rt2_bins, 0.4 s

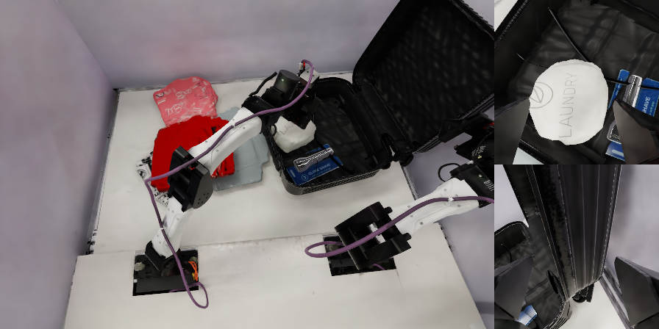R 217 -539 316, 92 -36 -14, -39 -87 -30, 95. L 417 -161 202, 54 -65 -53, -77 -64 1, 94. Camera -121 41 884, 46 -2 -89, -9 -100 -2

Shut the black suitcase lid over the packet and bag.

0 157 114 122 126 128 130 0 100 133 146 108 114 114 81
